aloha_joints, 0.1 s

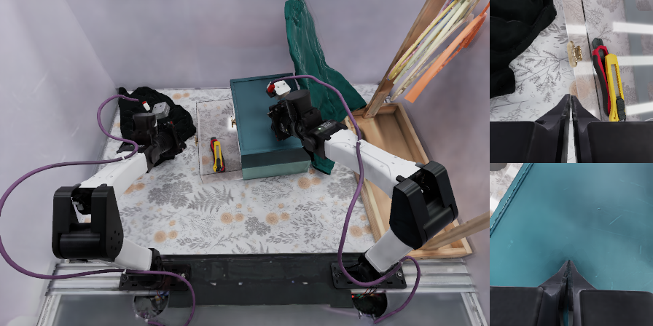R joints 32 95 73 -9 0 0, 412 -51 183, 73 44 -52, 53 -85 2, 0. L joints -1 87 51 -3 14 -14, 401 248 108, 74 -26 -61, -4 -94 35, 0. Camera -129 21 853, 52 2 -85, -1 -100 -3
[-0.022, 1.526, 0.894, -0.059, 0.252, -0.251, 0.00, 0.555, 1.663, 1.267, -0.154, 0.005, -0.004, 0.00]

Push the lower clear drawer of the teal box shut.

[0.121, 1.602, 0.790, 0.267, 0.634, -0.201, 0.00, 0.559, 1.683, 1.256, -0.225, 0.004, -0.002, 0.00]
